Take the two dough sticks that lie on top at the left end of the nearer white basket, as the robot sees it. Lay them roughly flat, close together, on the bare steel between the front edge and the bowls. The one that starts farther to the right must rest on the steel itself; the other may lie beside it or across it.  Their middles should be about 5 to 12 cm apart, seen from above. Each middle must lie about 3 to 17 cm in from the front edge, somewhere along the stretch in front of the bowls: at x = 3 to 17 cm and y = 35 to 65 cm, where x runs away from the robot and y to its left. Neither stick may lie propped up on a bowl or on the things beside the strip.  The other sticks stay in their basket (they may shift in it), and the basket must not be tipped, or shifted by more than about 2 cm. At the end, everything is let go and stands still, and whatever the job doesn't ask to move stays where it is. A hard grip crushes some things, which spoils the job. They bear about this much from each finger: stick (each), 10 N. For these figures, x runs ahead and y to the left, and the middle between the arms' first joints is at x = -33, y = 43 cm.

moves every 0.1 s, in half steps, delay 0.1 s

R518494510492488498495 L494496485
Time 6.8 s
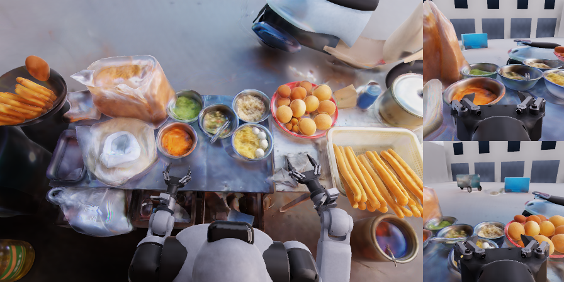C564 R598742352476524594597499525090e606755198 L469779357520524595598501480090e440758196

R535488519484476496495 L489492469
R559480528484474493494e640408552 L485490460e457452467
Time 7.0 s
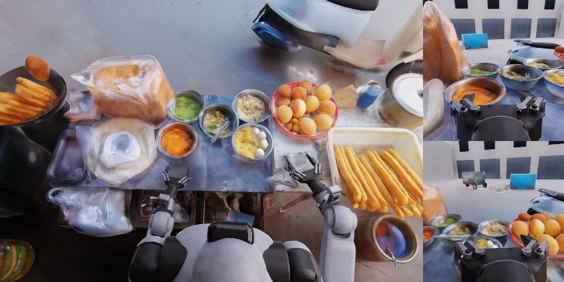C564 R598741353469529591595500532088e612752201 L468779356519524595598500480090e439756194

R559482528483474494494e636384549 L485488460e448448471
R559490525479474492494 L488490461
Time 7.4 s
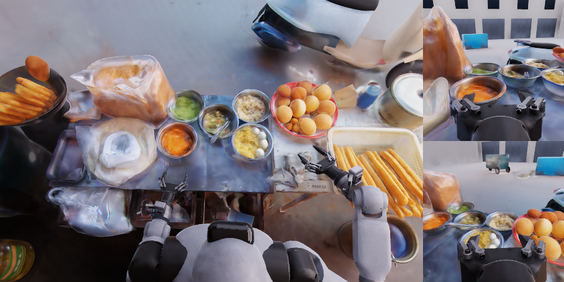C564 R607737358453541578586501552080e637732213 L465776348519524595598500480090e433747187

R560484530481474495494e573368575 L485488460e475444470
R564490525477474493494 L485488460e474442471
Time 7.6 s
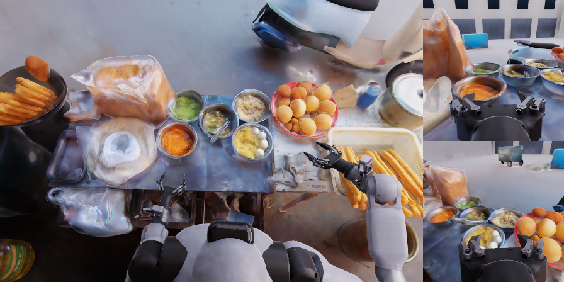C564 R612735360445547569579503561077e645719221 L463775344519524595598500480090e432742184

R567488523477476493494 L485492460
R575492520474482492494 L486490462
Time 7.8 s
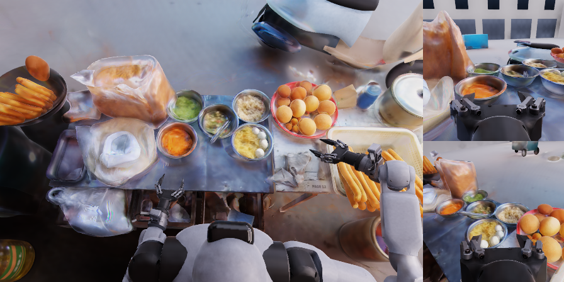C564 R617733362439553559572507569073e651707230 L462774340519524595598500480090e429736181

R581494515471486490495 L486490462
R584496504470494488500 L485490463
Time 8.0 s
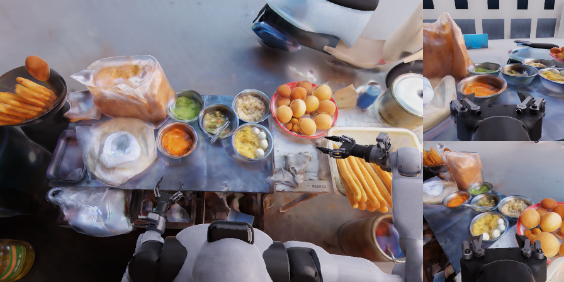C564 R623732364437560549567512573069e653696240 L460773336520524595598501480090e429730178

R584498496470502488500 L485490463e489440478
R557502494480504493500 L490494476e487458489
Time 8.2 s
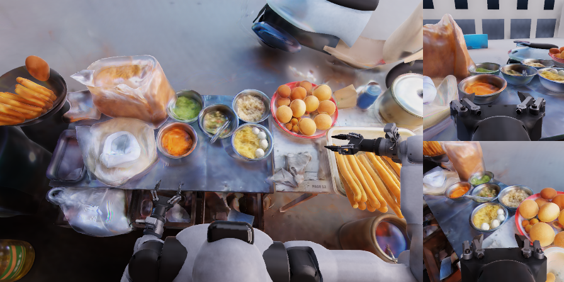C564 R631731364439568540566517573068e653688247 L459772332519524595598500480090e429725176

R551504488483512491500 L498498489
R561512473477518488500
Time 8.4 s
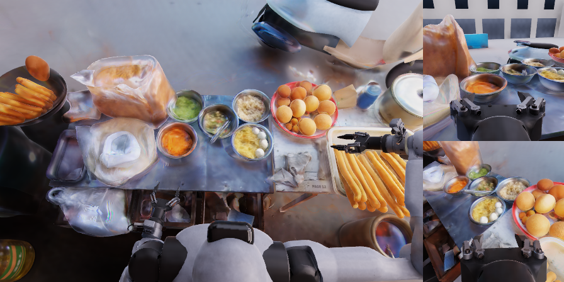C564 R637732363442573536568520570067e653684251 L458772330519524595598501480090e428721174

R558504468477522488500
R561508461477528486500
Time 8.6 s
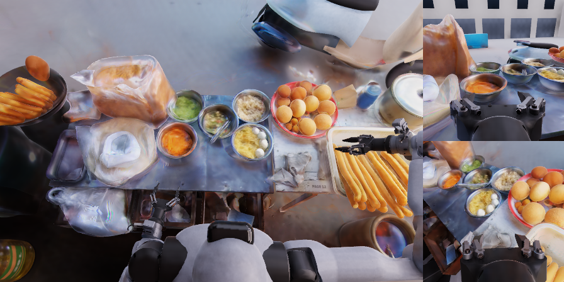C564 R642733360447578534574522564067e652681250 L458772330519524595598501480090e428721174

R552512462480528486500
R540510462481526488500
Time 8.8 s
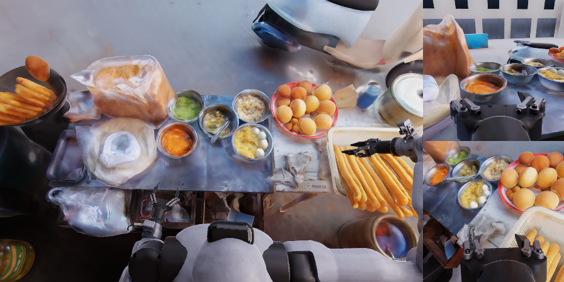C564 R649734356455583533581523553067e652677248 L458772330519524595598501480090e428721174

R546510461482526485500
R556514453479528485500e454370497
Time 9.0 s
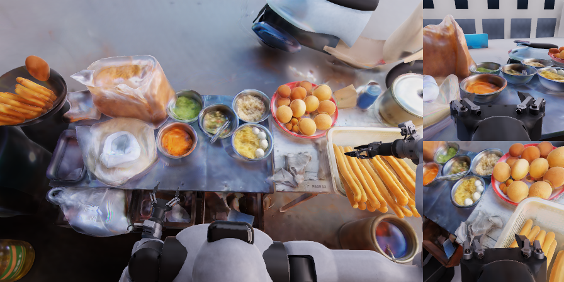C564 R652734353461586532587523544067e650669246 L458772330520524595598501480090e428721174

R553520452477528486500 Le490498503
R552520450477528486500 Le489498504
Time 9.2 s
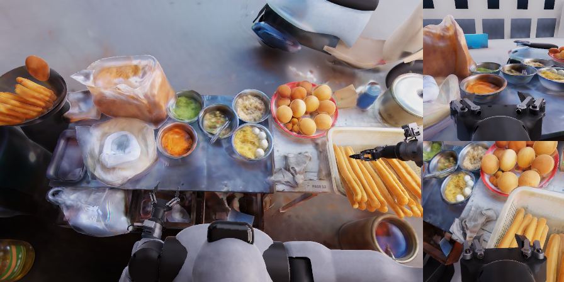C564 R658735349468590530592521534067e645657246 L458771330519524595598501480090e428721174

R545520455481526488500
R540518462482520490500
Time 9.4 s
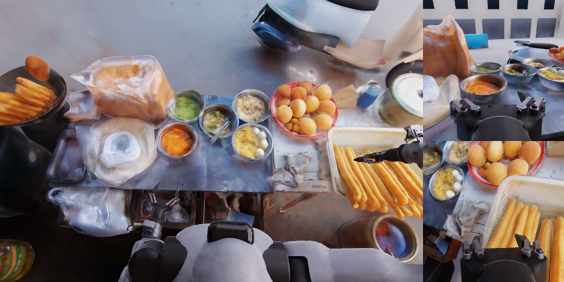C564 R662736345475593526596519523067e640648248 L458771330519524595598501480090e427721175

R533514469485516490500e460448538
R522508482491510493500e467460534
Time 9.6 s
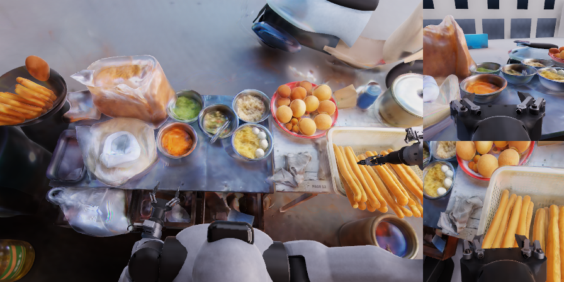C564 R666738342480595523597517516067e636642251 L458771330519524595598501480090e427721175

R518508483492508495500
R518510483492510495500
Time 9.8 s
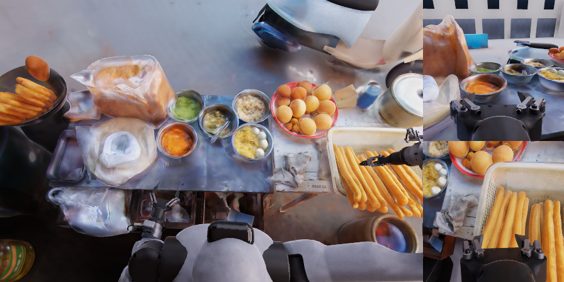C564 R668738341483596521598515512067e633638254 L458771330519524595598501480090e427720175

R514504485493508497500e474476527
R512504488493506497500e469470537
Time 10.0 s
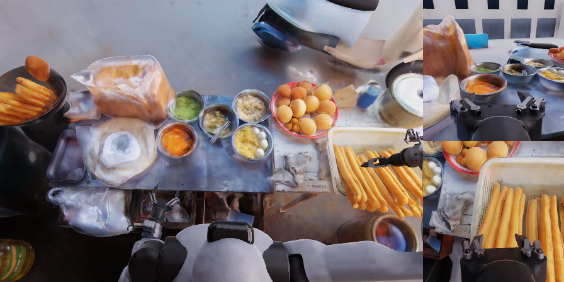C564 R669739339484597520599514508067e632637255 L458771330519524595598501480090e427720175

R517506485492508495500
R515506486495508496500
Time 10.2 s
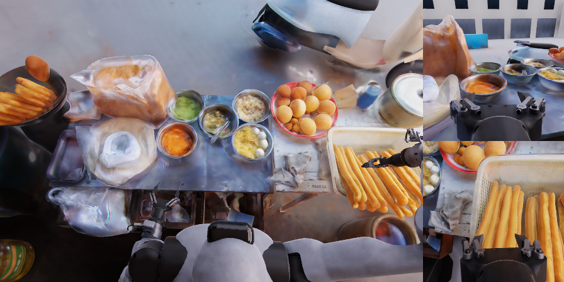C564 R670739338486597518599513506067e629634259 L458771330519524595598501480090e427720175

R513504487495508496500e473480533
R509502492496504498500e465476542
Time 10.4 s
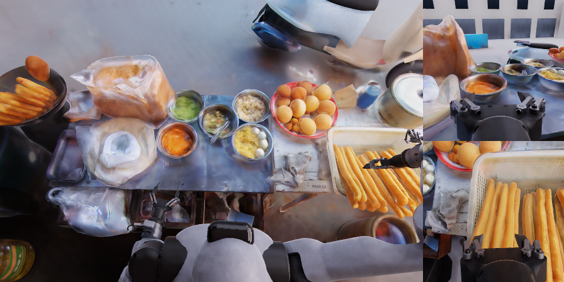C564 R671739337487598517599512503067e627633260 L458771330519524595598501480090e427720175

R510504489
R505504492
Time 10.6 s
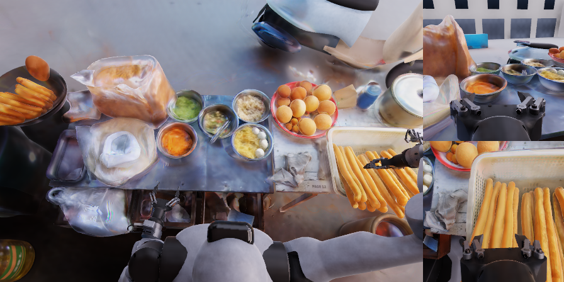C564 R672739337489598516599511502067e624631264 L458771330519524595598501480090e427720175

hold
hold
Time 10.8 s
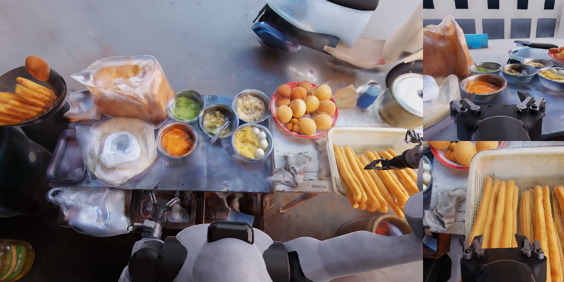C564 R673740336489598515599511502067e624631265 L458771330519524595598501480090e427720175

hold
R503518505497504502500
R504538511493508504500
R506550515490508503500e498522567
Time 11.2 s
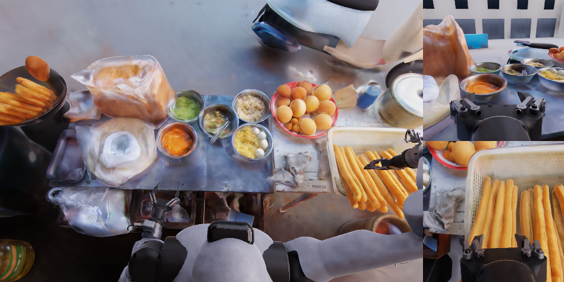C564 R673742337488598514599512500067e625632267 L458771330519524595598501480090e427720175

R509548515490508503500e489524576
R511546510491506501500
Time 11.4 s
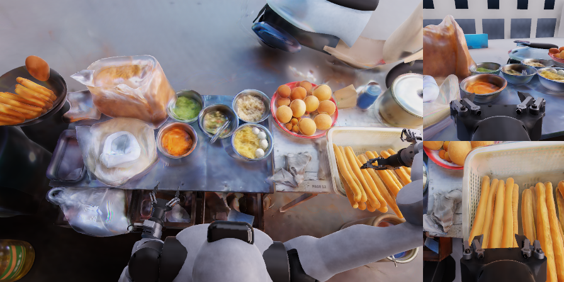C564 R673747339486598512599514496067e625635273 L458771330519524595598501480090e427720175

R509544507494506501500
R503528505e487516545
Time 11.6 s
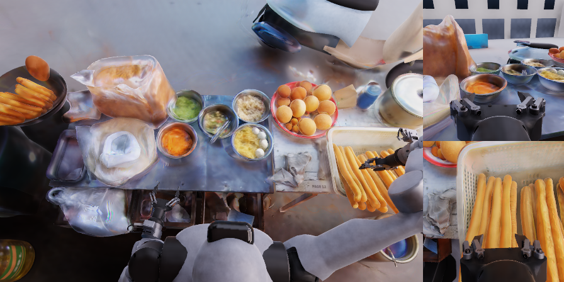C564 R674751339486599509599514494067e624637279 L458771330519524595598501480090e427720175

R502524503e479508547
R503524498
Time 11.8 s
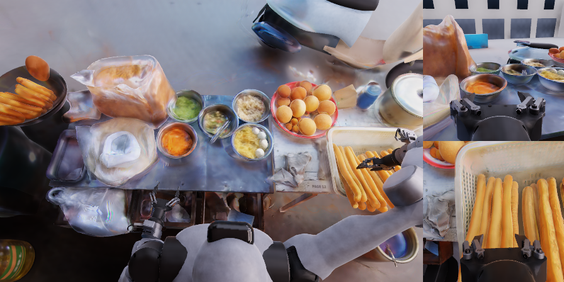C564 R673754341485598509599516493067e624639282 L458771330519524595598501480090e427720175

R501526497
R497518499e484508533
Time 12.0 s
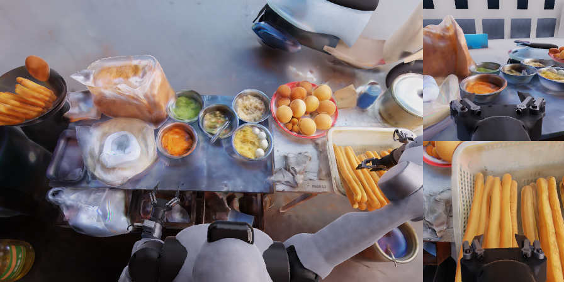C564 R674756340486599509599515492067e622639285 L458771330519524595598501480090e427720175

R496516500e477508539
R502516492
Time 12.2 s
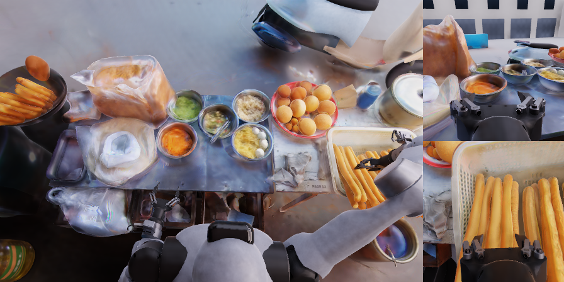C564 R673758341486598510599515493067e621640288 L458771330519524595598501480090e427720175

R500516493
R499514498e488510526
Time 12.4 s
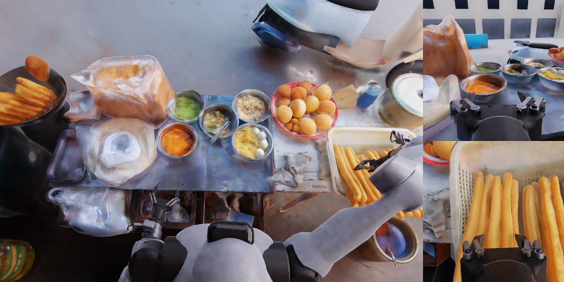C564 R674759341486599509599515493067e620641291 L458771330519524595598501480090e427720175

R498516501e483512534
R501510495495500499495
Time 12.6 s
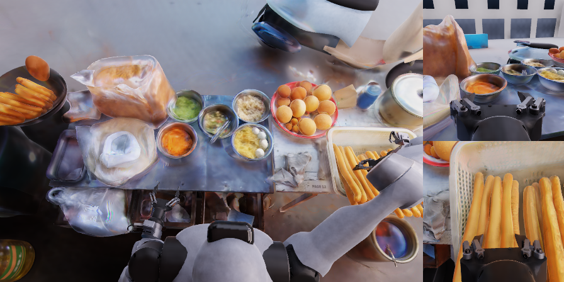C564 R673761341486599509599515493067e618641293 L458771330519524595598501480090e427720175

R501504495497500499495
R501502497500500500494
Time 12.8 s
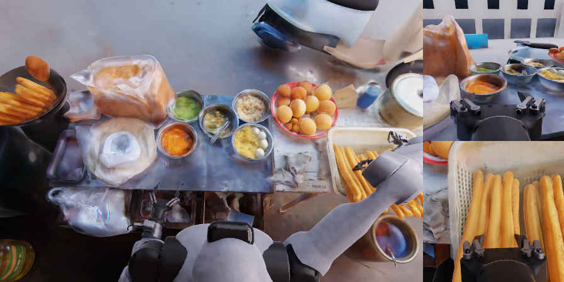C564 R673761341486599508599515492065e617642295 L458771330519524595598501480090e427720175

R501502497500500500494
R502500499500500500494
